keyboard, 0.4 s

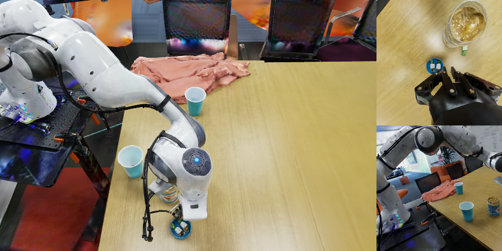R -3 854 332, -7 100 5, 64 1 77, 20. Camera 936, 0 78 63, 100 0 0

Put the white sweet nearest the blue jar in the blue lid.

> a4 f12 w72 i4 q18 j9 z22
